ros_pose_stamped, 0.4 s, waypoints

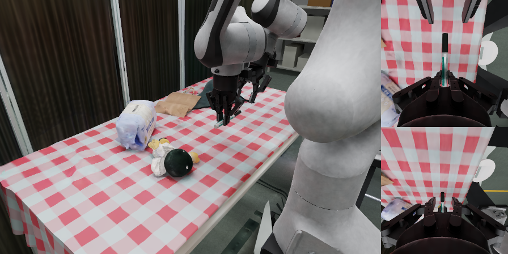R 354 -79 148, -1 48 -88, -100 -1 1, 45. L 359 44 107, 0 0 -100, -100 1 0, 15. Camera -57 703 493, 57 -67 -47, -77 -64 0
right_pose: {position: {x: 0.3539, y: -0.0789, z: 0.1476}, orientation: {x: -0.689, y: 0.682, z: 0.179, w: 0.171}}
right_gripper: {position: 0.0447}
left_pose: {position: {x: 0.3587, y: 0.0439, z: 0.1073}, orientation: {x: 0.705, y: -0.710, z: 0.001, w: 0.002}}
left_gripper: {position: 0.0150}

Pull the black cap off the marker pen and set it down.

right_pose: {position: {x: 0.3589, y: -0.0501, z: 0.1097}, orientation: {x: -0.678, y: 0.672, z: 0.211, w: 0.213}}
left_pose: {position: {x: 0.3582, y: 0.0428, z: 0.1114}, orientation: {x: 0.708, y: -0.706, z: -0.001, w: 0.001}}
left_gripper: {position: 0.0002}
